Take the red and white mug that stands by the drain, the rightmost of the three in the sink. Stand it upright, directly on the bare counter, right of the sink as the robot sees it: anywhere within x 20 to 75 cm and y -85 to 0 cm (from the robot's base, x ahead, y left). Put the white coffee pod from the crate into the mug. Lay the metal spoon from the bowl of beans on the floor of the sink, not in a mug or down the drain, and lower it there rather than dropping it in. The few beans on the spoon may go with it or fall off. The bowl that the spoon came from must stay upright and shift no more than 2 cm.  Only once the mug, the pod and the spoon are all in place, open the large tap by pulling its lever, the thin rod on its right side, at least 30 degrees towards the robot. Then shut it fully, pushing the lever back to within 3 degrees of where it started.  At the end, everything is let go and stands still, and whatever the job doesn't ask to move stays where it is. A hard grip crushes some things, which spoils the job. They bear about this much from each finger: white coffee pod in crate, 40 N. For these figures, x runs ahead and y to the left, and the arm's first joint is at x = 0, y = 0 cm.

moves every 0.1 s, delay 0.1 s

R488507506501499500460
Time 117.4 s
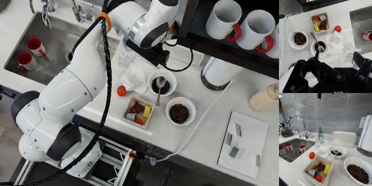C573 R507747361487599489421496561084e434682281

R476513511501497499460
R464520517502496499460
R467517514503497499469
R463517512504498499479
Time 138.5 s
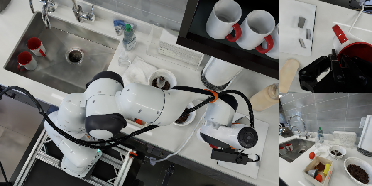C573 R587798291502599516402499518007e473697300

R523547491497499501493
R518549495497499500493
R515548496497499499493
R512544496497499499493
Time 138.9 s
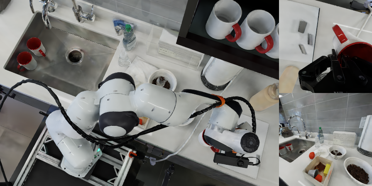C573 R591811289500599516402497518007e482704303

R511535497497500499493
R510529497497500499493
R510523497497500498493
R510520497498499498493
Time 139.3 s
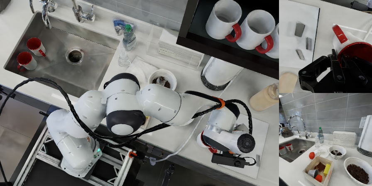C573 R592822289499599515402496518007e486708304

R509518497
R508516496
R508513496
R508513496
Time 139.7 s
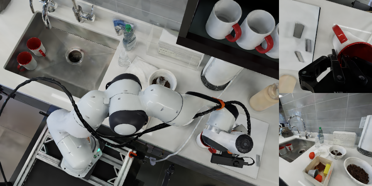C573 R592826289499599515402497517007e487710305

R508513497
R508514497
R508512497
R507509497
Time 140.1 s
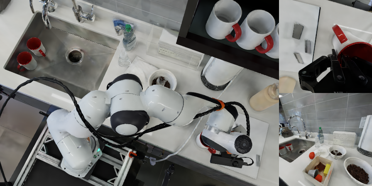C573 R592828289500599516402497517007e488711305

R507507496
R508505497
R508504497
R508504497
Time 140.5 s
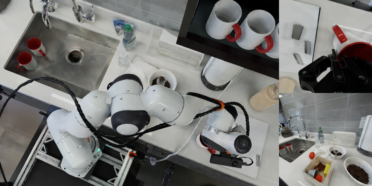C573 R592829289500599515402497517007e489711305

R506504497
R504504497
R502503498
R501503498
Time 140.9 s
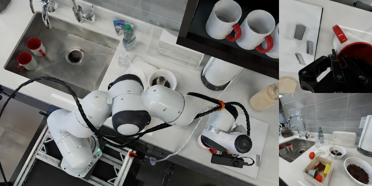C573 R594829289501599515401498517007e489712305

R500503498
R500503498
R499503499
R499503499
R499503499
R499503499
R499503499
R499503499
R499503499
R499502498499501501535
R499502498499501501535
